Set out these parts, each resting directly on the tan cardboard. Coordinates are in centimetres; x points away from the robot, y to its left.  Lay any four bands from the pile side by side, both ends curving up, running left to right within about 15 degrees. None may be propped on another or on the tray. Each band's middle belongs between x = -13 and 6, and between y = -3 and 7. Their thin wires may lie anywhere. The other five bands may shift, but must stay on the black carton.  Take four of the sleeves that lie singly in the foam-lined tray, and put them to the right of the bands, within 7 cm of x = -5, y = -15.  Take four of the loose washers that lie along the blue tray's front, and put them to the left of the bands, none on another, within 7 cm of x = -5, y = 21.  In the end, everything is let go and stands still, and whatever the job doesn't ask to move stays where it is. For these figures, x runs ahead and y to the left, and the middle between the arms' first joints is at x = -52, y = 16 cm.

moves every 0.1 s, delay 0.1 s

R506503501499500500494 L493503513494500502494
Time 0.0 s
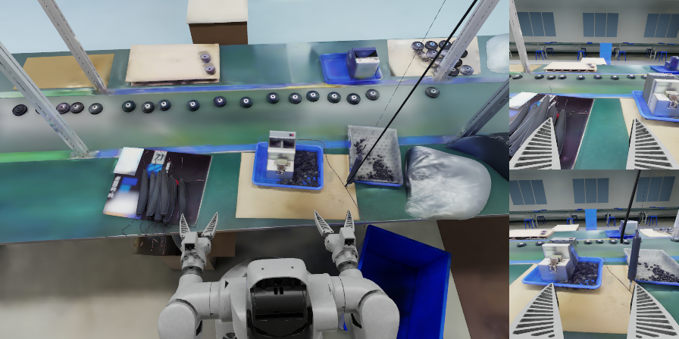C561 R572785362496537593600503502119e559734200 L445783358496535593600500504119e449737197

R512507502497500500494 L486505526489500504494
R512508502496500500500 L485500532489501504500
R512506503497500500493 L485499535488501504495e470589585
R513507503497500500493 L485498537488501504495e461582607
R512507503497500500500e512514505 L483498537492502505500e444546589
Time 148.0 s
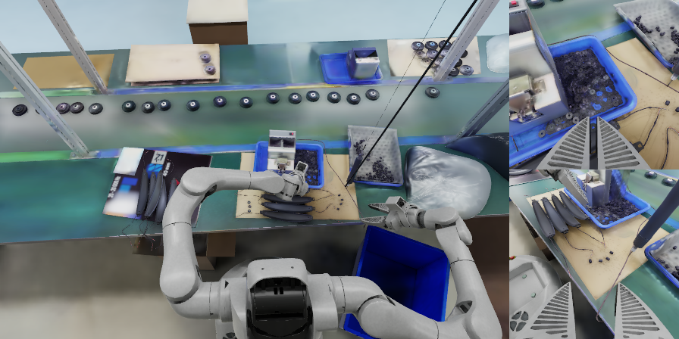C561 R613811369450578538561500579069e634736254 L549818408525585546588499453009e455700351

L462497497501501499500e467486499
L474494500
L473494501
L469496498501501500500
L463497496
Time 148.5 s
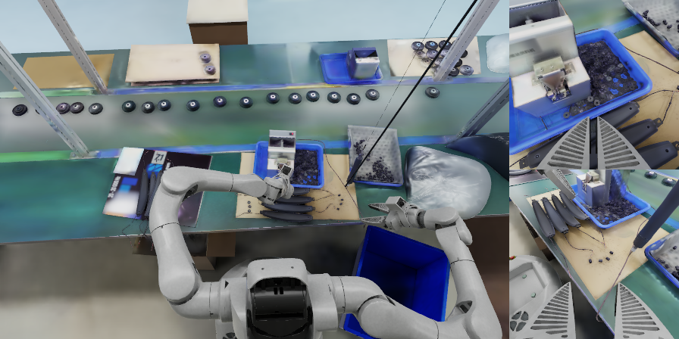C561 R613811369450578538561500579069e634736254 L534818404526585546587499451009e442696349

L473496498
L473497498501501499500
L468497497
L462497495500501500500
L473496497
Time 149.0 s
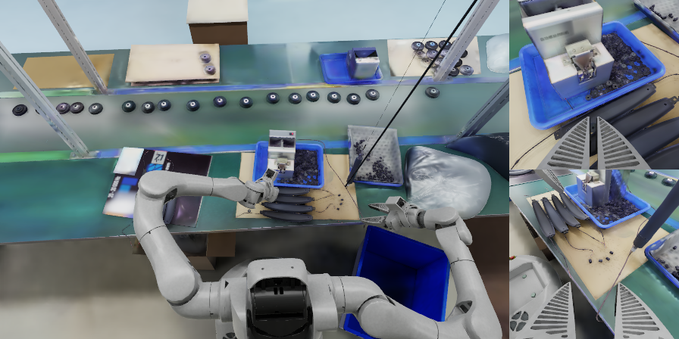C561 R613811369450578538561500579069e634736254 L516818400527585545586499449009e426694344

L473497498
L468498496501502500500
L463498495
L473496498
L473497498
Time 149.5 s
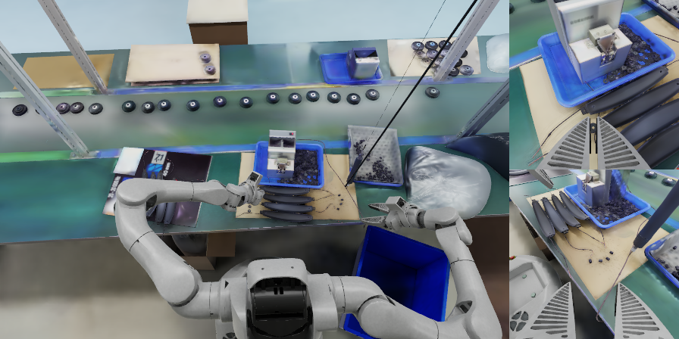C561 R613811369450578538561500579069e634736254 L502818397528585545585500448009e413692337

L469499496501501499500e469503478
L467500496e468505476
L475501496500500500500
L485509497
L491512499
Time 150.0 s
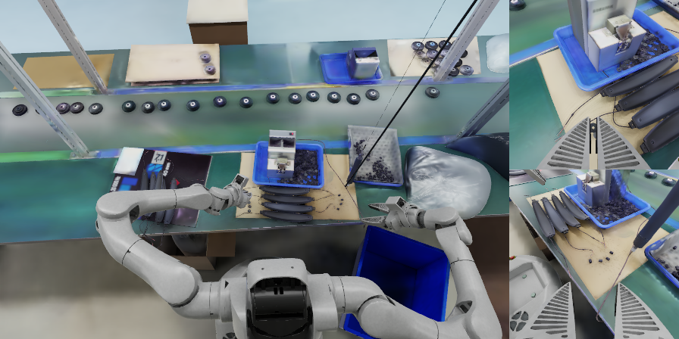C561 R613811369450578538561500579069e634736254 L490819394529585545584500447009e404693329

L493514500
L495511501
L496509501
L497507502
L497506502
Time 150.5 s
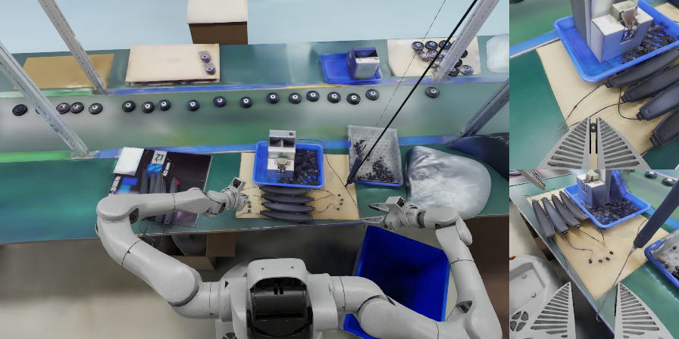C561 R613811369450578538561500579069e634736254 L487825394529585545584500446009e403695329

L497505502
L498505501
L498505502
L498504502
L499501502e497505497
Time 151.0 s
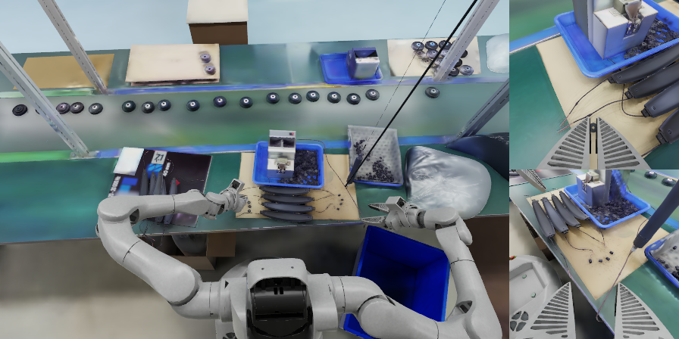C561 R613811369450578538561500579069e634736254 L486828394529585545585500447009e403697329

hold
hold
hold
hold
hold
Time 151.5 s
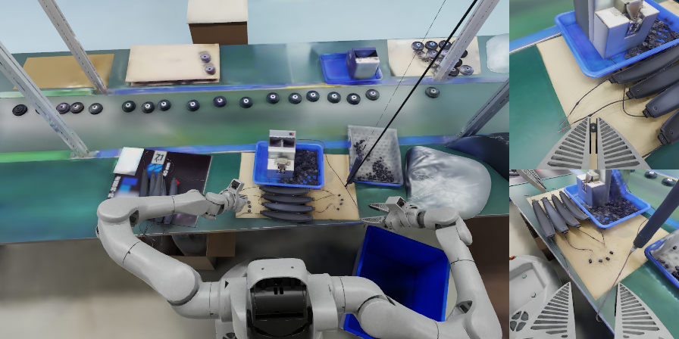C561 R613811369450578538561500579069e634736254 L486828394529585545585499447009e402698328

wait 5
L501502501
L502505502
L502506504
L503505505
L503503504
L502503503
